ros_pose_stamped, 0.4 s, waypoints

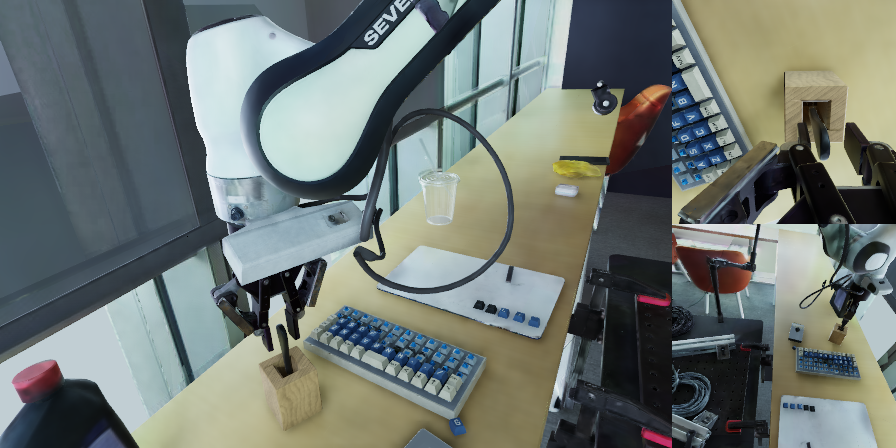R 663 284 128, 2 0 -100, 39 92 1, 32. Camera 352 557 450, 56 -72 -41, -81 -57 -9
pose: {position: {x: 0.6631, y: 0.2843, z: 0.1276}, orientation: {x: 0.198, y: 0.980, z: 0.001, w: 0.009}}
gripper: {position: 0.0323}

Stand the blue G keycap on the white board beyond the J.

pose: {position: {x: 0.5949, y: 0.2723, z: 0.1472}, orientation: {x: 0.242, y: 0.970, z: 0.000, w: 0.001}}
gripper: {position: 0.0324}
